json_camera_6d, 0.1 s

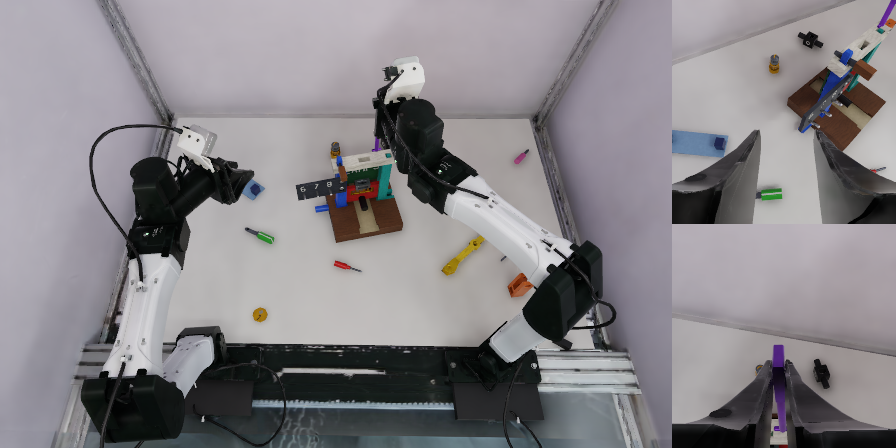R 89 -242 822, -21 -84 50, 98 -19 8, 8. L -191 -111 834, 56 -64 52, 83 42 -37, 36. Camera 990, -1 -49 -87
{"right": {"position": [0.089, -0.242, 0.822], "rotation": [-0.030, -0.510, -0.860, 0.978, -0.192, 0.080], "gripper": 0.008}, "left": {"position": [-0.191, -0.111, 0.834], "rotation": [-0.019, -0.638, -0.770, 0.825, 0.424, -0.373], "gripper": 0.036}}

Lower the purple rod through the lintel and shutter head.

{"right": {"position": [0.071, -0.241, 0.813], "rotation": [0.013, -0.458, -0.889, 0.976, -0.186, 0.110], "gripper": 0.000}, "left": {"position": [-0.191, -0.111, 0.834], "rotation": [-0.019, -0.638, -0.770, 0.825, 0.424, -0.373], "gripper": 0.035}}
